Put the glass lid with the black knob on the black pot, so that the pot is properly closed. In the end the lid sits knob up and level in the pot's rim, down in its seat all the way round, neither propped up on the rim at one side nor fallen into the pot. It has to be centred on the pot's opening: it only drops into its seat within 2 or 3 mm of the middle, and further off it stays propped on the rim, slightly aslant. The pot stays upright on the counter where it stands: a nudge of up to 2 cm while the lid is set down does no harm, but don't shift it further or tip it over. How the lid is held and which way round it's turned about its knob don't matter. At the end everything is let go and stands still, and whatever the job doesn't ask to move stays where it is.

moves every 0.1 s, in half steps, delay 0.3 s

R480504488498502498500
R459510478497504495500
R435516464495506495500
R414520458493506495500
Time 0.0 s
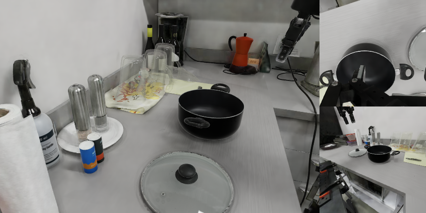C528 R581540390486598511441501419088e678435315

R414518460492506497500
R409522463492506497500
R407526463494506497500
R403530462494506497500
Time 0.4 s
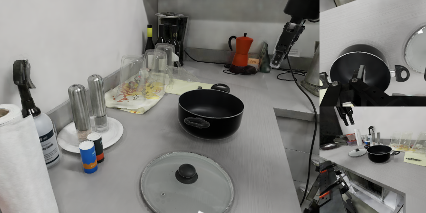C528 R575543385489599510440502420088e673433317

R402534460494506497500
R400538460492508497500
R402540460494508497500
R403544462494508497500
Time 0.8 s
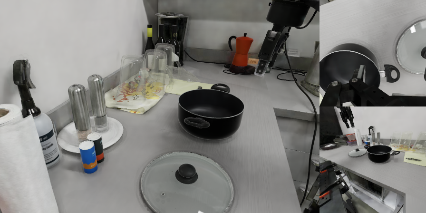C528 R565546380492599509439502421088e666432321

R405548465494506497500
R408550467496506497500
R410554470497506495500
R410558470497506495500
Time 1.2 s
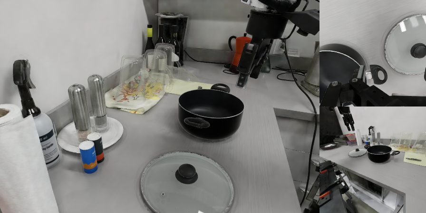C528 R552552372494600505437500423088e653431328

R412560470497506495500
R414566470496506497500
R417570473498506498500
R421572474498504498500
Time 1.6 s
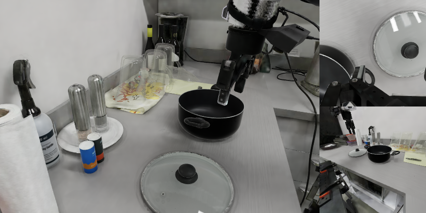C528 R542560367497600503435500424088e641433335

R425578476499504496500
R429582477497506495500
R431582479496506497500
R440580485
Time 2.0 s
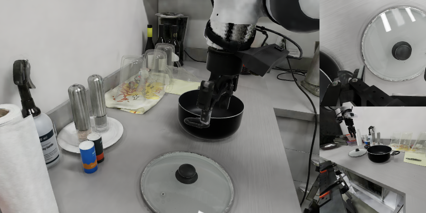C528 R533570362499600501434500425088e629437342

R448572493
R460562499
R465550502
R471534503
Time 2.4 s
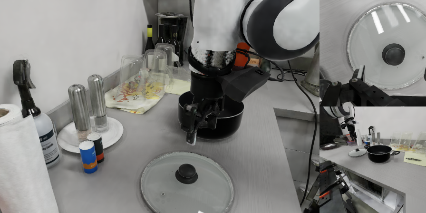C528 R526582358501600498432499426088e618444347

R475526506
R477520506506502501500
R481518507506502501500
R481520505
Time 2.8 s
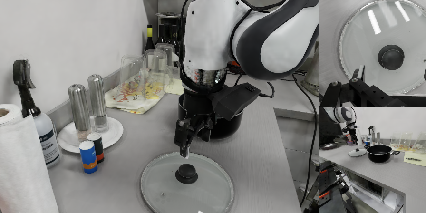C528 R523589356501600497432499427088e612448350

R481520505
R481520507
R482516507
R484510507
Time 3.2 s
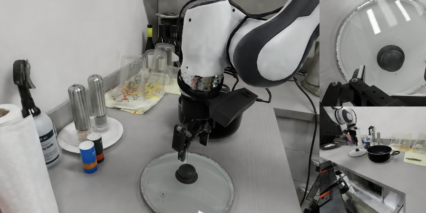C528 R522592356502600498432499427088e610450350

R484506507
R484502507
R484500507
R486500508
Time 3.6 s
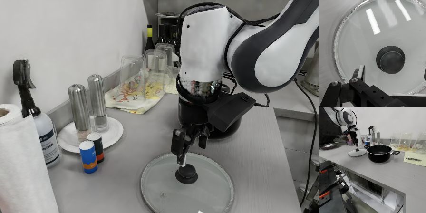C528 R522595356502600497432499427088e608452351

R489500506
R493502503
R496502501
hold
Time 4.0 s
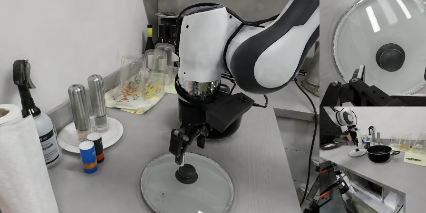C528 R521595357501600499432500427088e608452350

hold
hold
hold
R500518498
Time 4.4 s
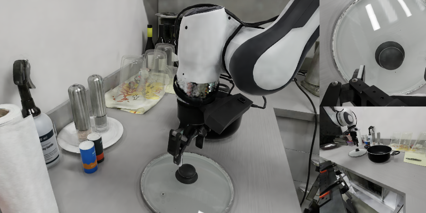C528 R520595357501600500431500427088e607453350

R500534498
R499546496
R499544496
R496540497
R496530499
R496524501
R496520499
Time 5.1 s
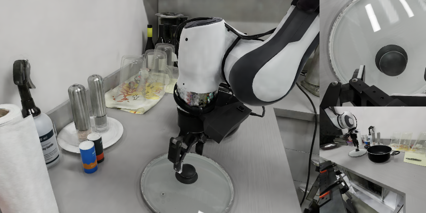C528 R520601356501600500432500427088e604455351

R496520499
R498520500
R498518500
R498512500
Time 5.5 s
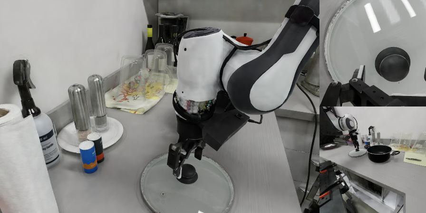C528 R520605356501600500432500427088e602458351

R498506500
hold
hold
hold
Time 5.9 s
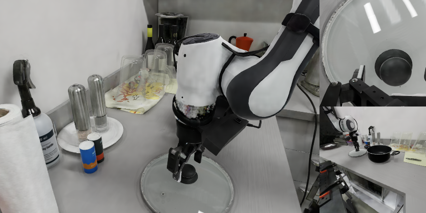C528 R520607356501600500432500427088e601459352

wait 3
R500500500500500500460
R500500500500500500460
R500500500500500500460
R500500500500500500460
